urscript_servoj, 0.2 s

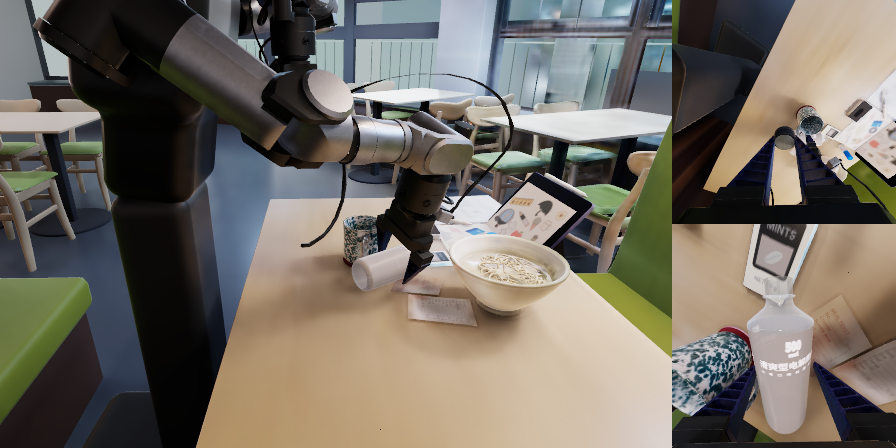R joints -65 -12 40 -43 -60 84 -89, 395 -23 30, -14 24 -96, 49 -82 -28, 82. L joints -91 62 -59 -143 101 89 -141, 200 97 280, 0 -1 -100, 82 57 0, 30. Camera 254 -821 468, 2 92 -39, 100 -3 0
servoj([-1.1361, -0.2044, 0.6943, -0.7434, -1.0449, 1.4655, -1.5525]) # right
rq_move(52) # right
servoj([-1.5931, 1.0767, -1.0224, -2.5018, 1.7615, 1.5516, -2.4580]) # left
rq_move(180) # left

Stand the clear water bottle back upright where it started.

servoj([-1.1619, -0.2214, 0.7823, -0.7339, -1.1270, 1.4298, -1.5398]) # right
rq_move(51) # right
rq_move(255) # left
